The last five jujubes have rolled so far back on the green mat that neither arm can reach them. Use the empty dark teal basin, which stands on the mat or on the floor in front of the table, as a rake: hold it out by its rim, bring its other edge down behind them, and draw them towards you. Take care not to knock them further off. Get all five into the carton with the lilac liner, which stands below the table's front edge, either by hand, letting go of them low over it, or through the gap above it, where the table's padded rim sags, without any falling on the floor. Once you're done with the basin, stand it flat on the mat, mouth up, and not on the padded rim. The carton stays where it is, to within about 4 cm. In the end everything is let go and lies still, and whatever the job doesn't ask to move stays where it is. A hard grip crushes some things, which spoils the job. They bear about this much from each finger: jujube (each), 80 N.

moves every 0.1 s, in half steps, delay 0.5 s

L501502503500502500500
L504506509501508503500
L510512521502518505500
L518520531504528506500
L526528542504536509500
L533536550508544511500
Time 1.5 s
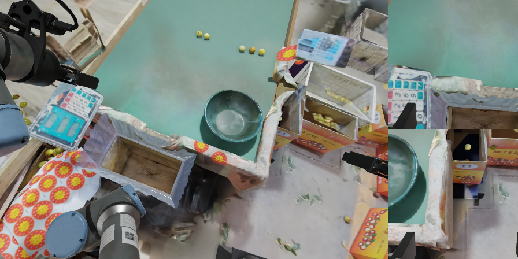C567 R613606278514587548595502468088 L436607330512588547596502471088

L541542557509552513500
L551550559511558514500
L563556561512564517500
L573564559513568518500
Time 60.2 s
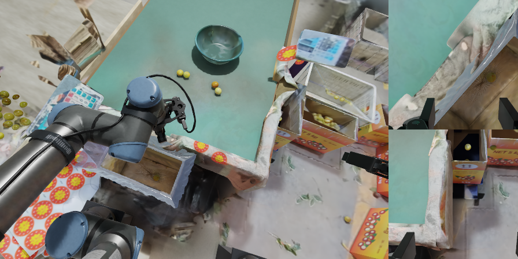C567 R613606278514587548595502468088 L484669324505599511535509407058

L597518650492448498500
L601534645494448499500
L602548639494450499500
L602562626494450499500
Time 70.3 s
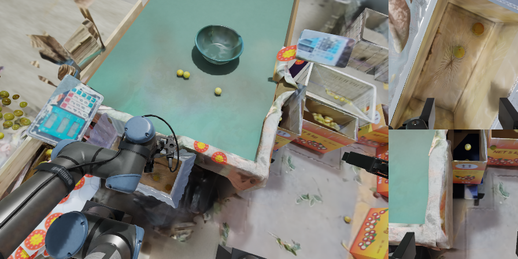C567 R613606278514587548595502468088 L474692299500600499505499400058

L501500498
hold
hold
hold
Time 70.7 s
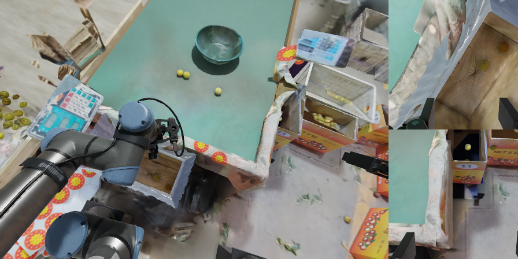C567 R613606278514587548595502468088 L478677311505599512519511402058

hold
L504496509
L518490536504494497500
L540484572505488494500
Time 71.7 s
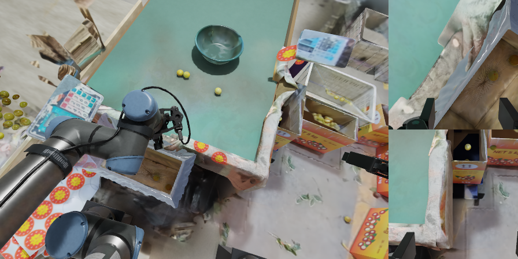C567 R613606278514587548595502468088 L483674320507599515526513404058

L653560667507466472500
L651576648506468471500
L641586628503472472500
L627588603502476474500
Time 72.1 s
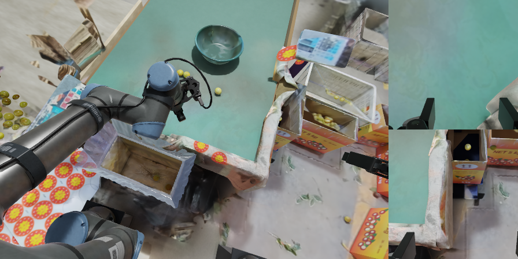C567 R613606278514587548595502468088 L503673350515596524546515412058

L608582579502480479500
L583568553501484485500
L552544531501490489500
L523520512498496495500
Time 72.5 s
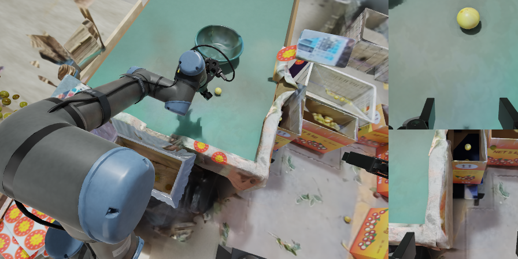C567 R613606278514587548595502468088 L530684380525591533565509425058

L505506503
hold
hold
hold
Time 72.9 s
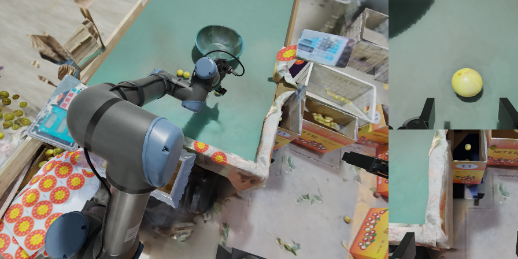C567 R613606278514587548595502468088 L548697394532587537574501433058

hold
L503512504
L505522507
L505520507
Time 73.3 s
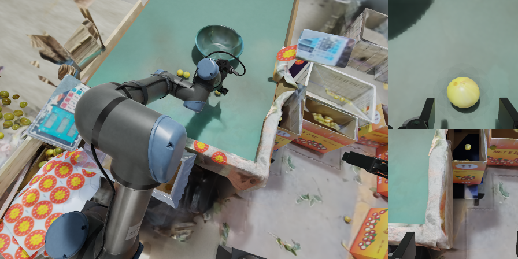C567 R613606278514587548595502468088 L550699395533587537575500434058

L507518508
L509522509
L508518506
L506520505
L508520506
L508518506
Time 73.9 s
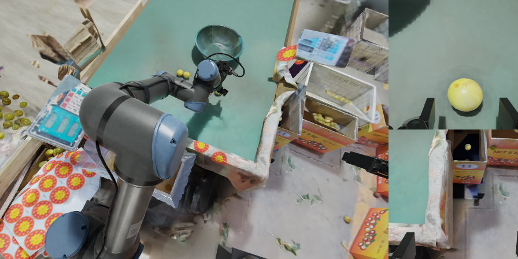C567 R613606278514587548595502468088 L550702396533587537575499434058

L508518506502500501460
L507522508502500501460
L508520506502500501460
L505508503500500500460
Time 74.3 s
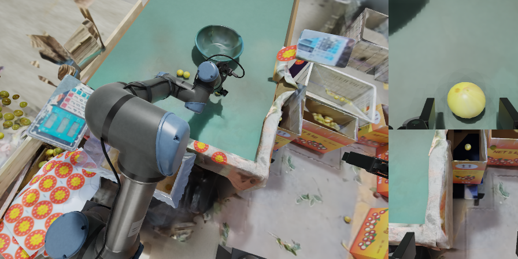C567 R613606278514587548595502468088 L552705397533587537575499434058

L500504496497500501464
L500502496499500502464
L500502496499500502464
L495464488
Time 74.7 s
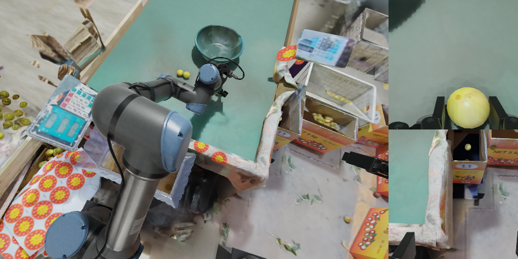C567 R613606278514587548595502468088 L553709399533586538575500434038

L489426481497504501490
L471408460497508505490
L458422445496514507490
L445436427495516511490
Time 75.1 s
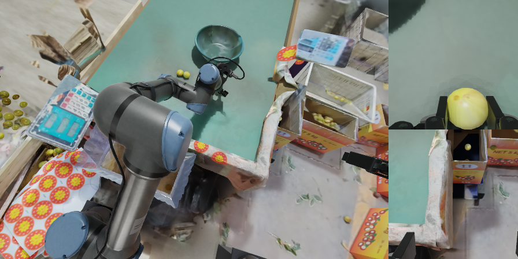C567 R613606278514587548595502468088 L553709399533587538575501434036

L443436426495518509490
L441434423495518511490
L441434423495518509490
L441434423495516511490
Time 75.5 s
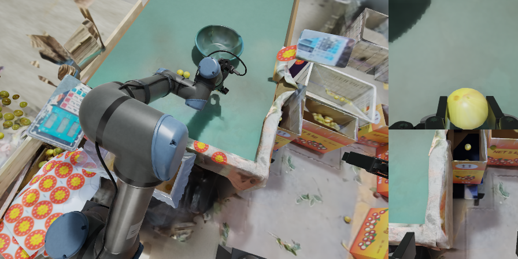C567 R613606278514587548595502468088 L550698394532588535573501432036

L441436423495516511490
L442436424495518511490
L441436423495518511490
L462460451497512505490
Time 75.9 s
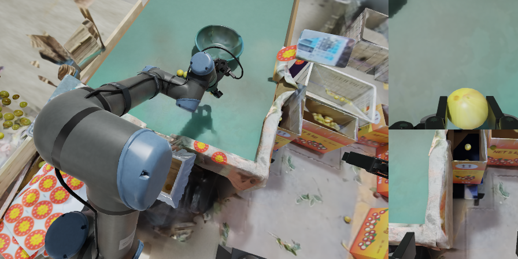C567 R613606278514587548595502468088 L540687381530591529565503424036

L484482478
hold
hold
L490500488499502502490
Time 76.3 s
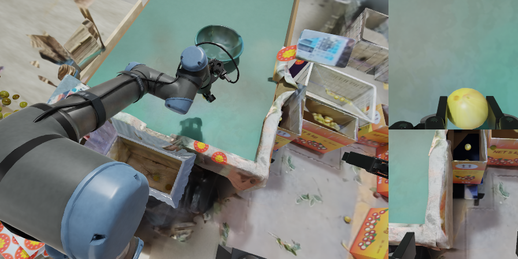C567 R613606278514587548595502468088 L529676367526594522556504417036

L463498463498508508490
L424496425497516514490
L389496388496524521490
L365504355492532525490
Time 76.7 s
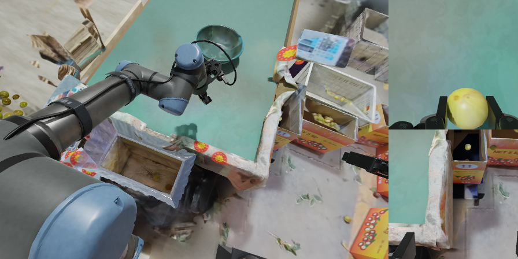C567 R613606278514587548595502468088 L525672363526594521553504415036

L353514331489538526490
L353528318486540527490
L362540313486540524490
L378548321485538521490
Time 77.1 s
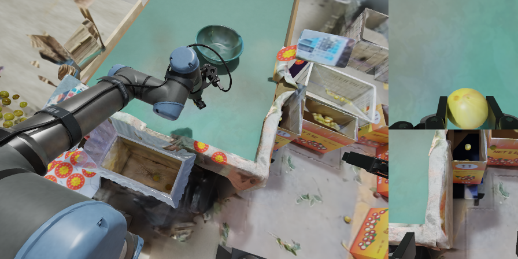C567 R613606278514587548595502468088 L517672354521596518547506412036

L398548343486534515490
L424544376487528512490
L454530423492518507490
L480514465496508503490
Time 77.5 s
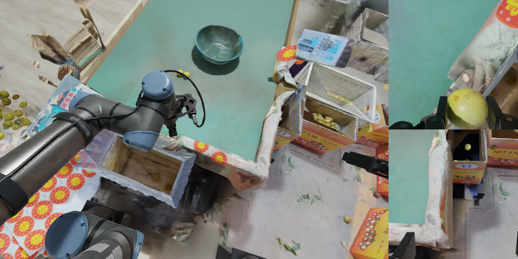C567 R613606278514587548595502468088 L491676323508599507524505403036

L496502491
hold
hold
hold
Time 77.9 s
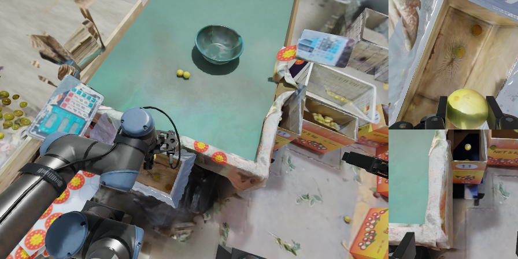C567 R613606278514587548595502468088 L474684297499600498503498400036

L501510503
L502538510496500503490
L503578520494500504490
L503614520488500505490
L503638513487500507490
L499648497487500509490
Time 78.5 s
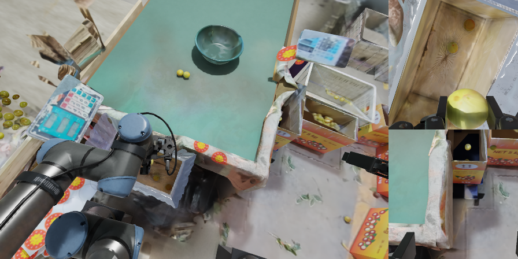C567 R613606278514587548595502468088 L472685294499600497501497400036

L496644482487500507490
L492628471488500505490
L492600471491500504490
L493564478494500504490
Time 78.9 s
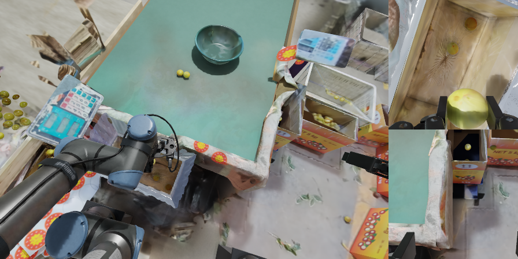C567 R613606278514587548595502468088 L473700297496600492501493400036

L496528489
L499508497
hold
hold
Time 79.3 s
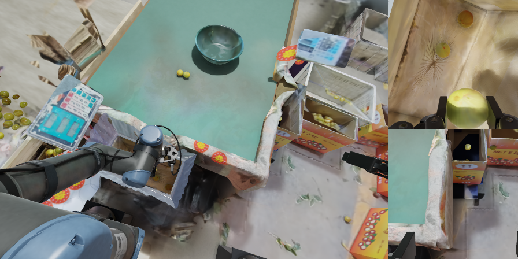C567 R613606278514587548595502468088 L472725294492599485502485401036

hold
L500498500502500501522
L500494500502500501522
L501454503505500498523
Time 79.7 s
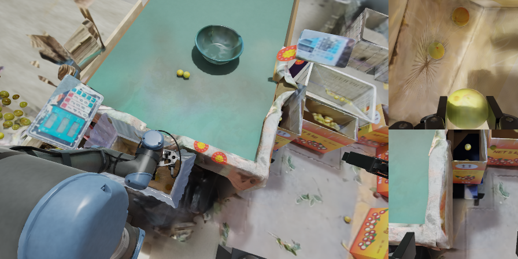C567 R613606278514587548595502468088 L471730292491598483502483401036

L504416506509500496516
L505388512513500493500
L505390512513500493500
L504390513513498493500
L506390514515498492500
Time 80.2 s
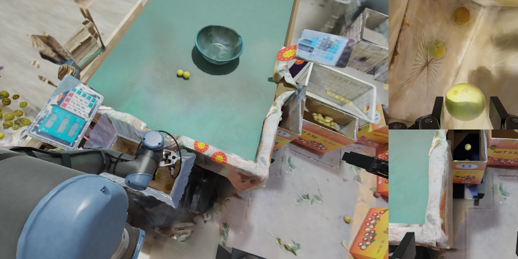C567 R613606278514587548595502468088 L471729292491598483502484401049

L511394528515494492500
L515398537515490492500
L520406553518484491500
L524410559518480491500
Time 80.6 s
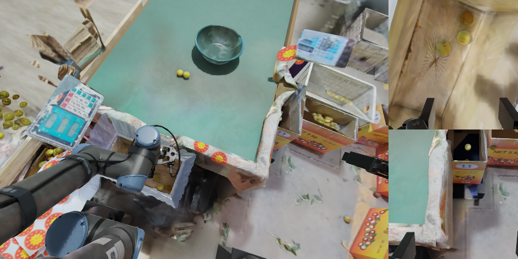C567 R613606278514587548595502468088 L472711294494599490502490400058

L525414566521478490500
L526414567518476491500
L517446542513486493500
L508476520505494498500
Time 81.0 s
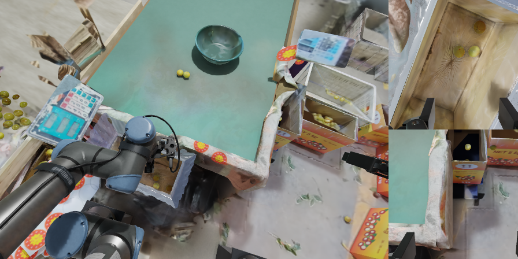C567 R613606278514587548595502468088 L474692299499600500506500400058

hold
hold
hold
hold
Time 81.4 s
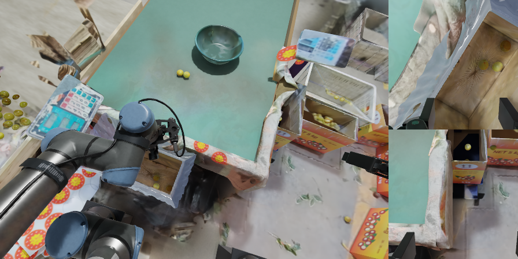C567 R613606278514587548595502468088 L478677310504599512519511403058

L504496506499500497500
L511490528497504496500
L522480558496508496500
L533474593493512492500
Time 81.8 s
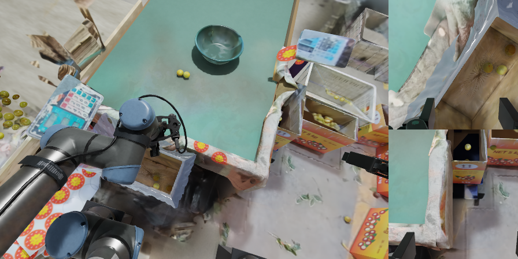C567 R613606278514587548595502468088 L479675311504599513521512403058

L541470622492514489500
L546474649489516486500
L548482670489518486500
L547496690489520481500
L544512702490522479500
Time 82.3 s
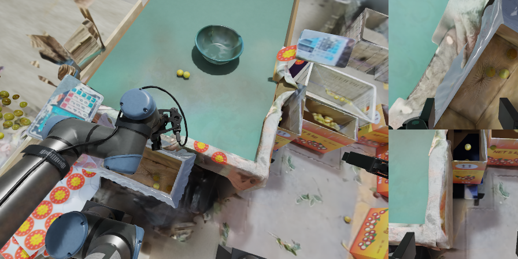C567 R613606278514587548595502468088 L482673318507599511518510402058

L538528708491522478500
L530546706494520477500
L522562700496518478500
L512578688497518476500
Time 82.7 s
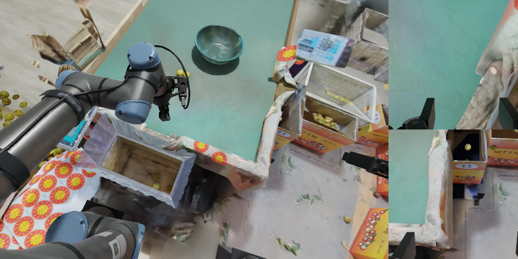C567 R613606278514587548595502468088 L490669346517598504508503400058

L505584671497516479500
L497588647497514479500
L495584621500512482500
L492576595501510485500
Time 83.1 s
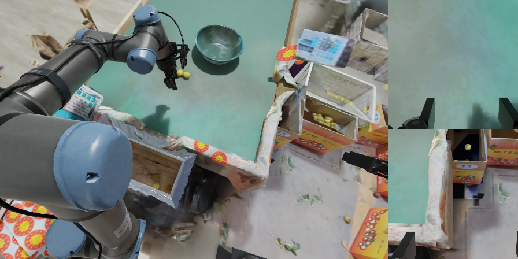C567 R613606278514587548595502468088 L497674384531595496495498400058

L494560569502506487500
L494538542499504493500
L498518517
L498506504
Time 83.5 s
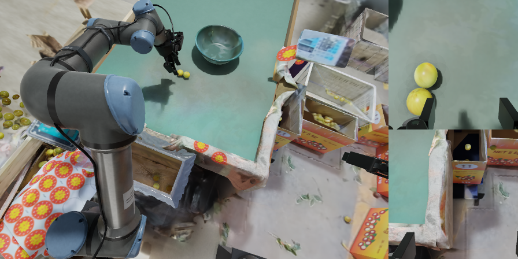C567 R613606278514587548595502468088 L498689414543590491485498401058

hold
hold
hold
L504512500
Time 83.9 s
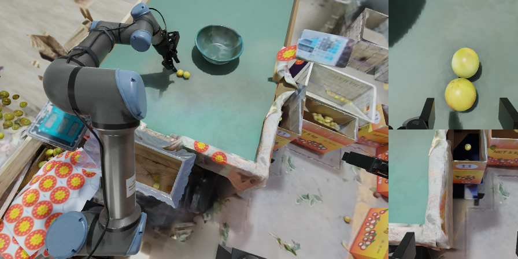C567 R613606278514587548595502468088 L497698426549587490480500402058

L510522498
L514530498
L515532497
L514532498
L517532497
L517530497500500500460
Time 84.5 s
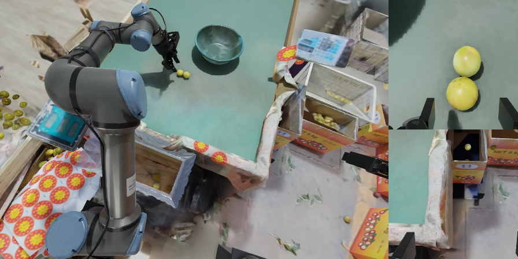C567 R613606278514587548595502468088 L497700426549587490480500402058

L517530497500500500460
L510520498500498500460
L505510498500498500460
L502504496498500499466
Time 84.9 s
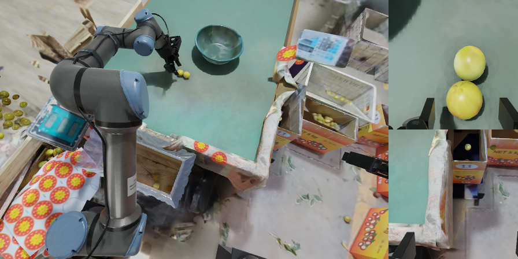C567 R613606278514587548595502468088 L499705426549587490480500402058

L500500496498500499466
L496460489500500500466
L495422479
L490406454501498507490
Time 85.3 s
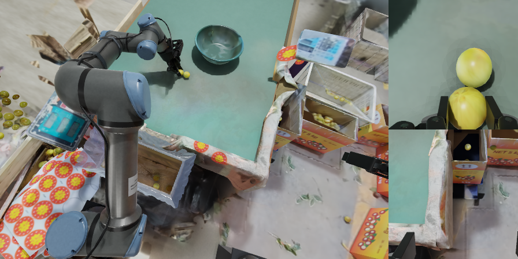C567 R613606278514587548595502468088 L502709426549587490481500402034

L484422434502496510490
L482434412501496512490
L481432410502496510490
L482432408501496512490
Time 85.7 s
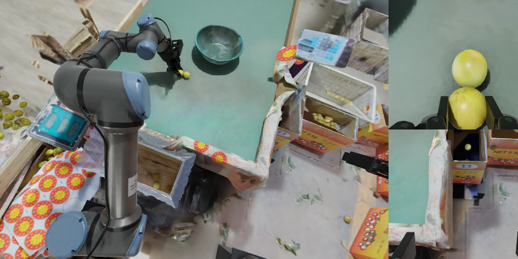C567 R613606278514587548595502468088 L501706424549587490481499402034

L480434407501496512490
L482434408501496512490
L480436407501496512490
L480436407501496512490
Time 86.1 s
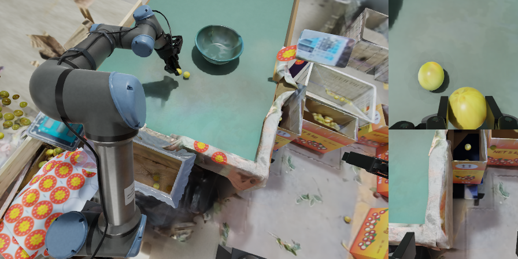C567 R613606278514587548595502468088 L498692412544589491483499402034

L480436407501496512490
L488456440501496507490
L495478475
hold
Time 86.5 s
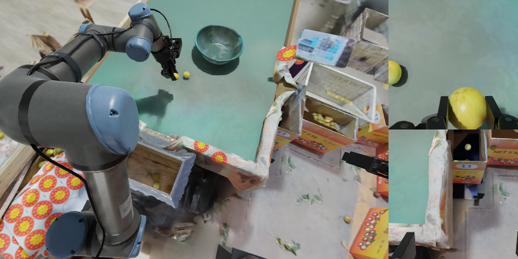C567 R613606278514587548595502468088 L495681395538592492485498401034

hold
L499496488
L498494454500498504490
L493490407499498511490
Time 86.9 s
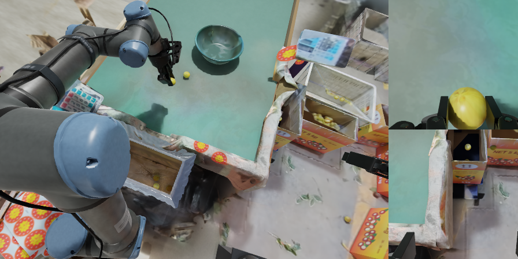C567 R613606278514587548595502468088 L492672381532594493488497401034

L488488360498496517490
L479492321499494520490
L470504294500492522490
L458518282501492525490
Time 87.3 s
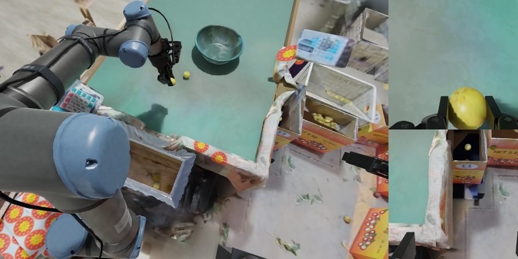C567 R613606278514587548595502468088 L491672380532594493488497401034

L449532281503492526490
L444544292503490524490
L443554312504492522490
L447556343503492520490
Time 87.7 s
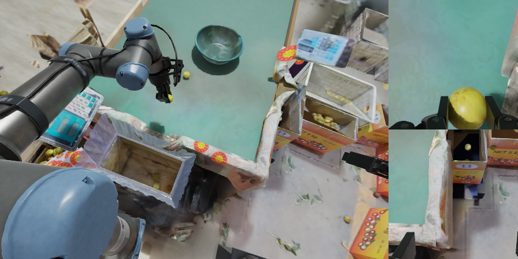C567 R613606278514587548595502468088 L488671353522597493491495401034

L457548382503496515490
L472532427503496508490
L489514470
L497502492
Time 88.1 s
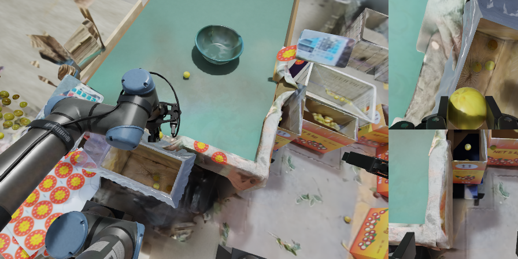C567 R613606278514587548595502468088 L479677314507600495498495400034

hold
hold
hold
hold
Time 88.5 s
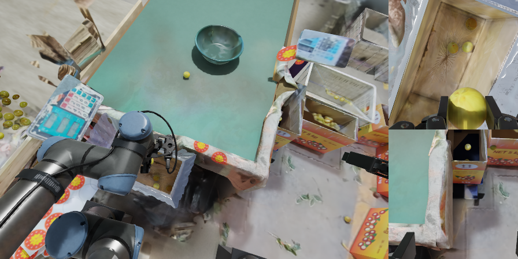C567 R613606278514587548595502468088 L472685294499600496501497400034

L500510504
L503538513496500503490
L505578521494500504490
L506614519488500505490
L502638510487500507490
L499648497487500507490
L496646482487500507490
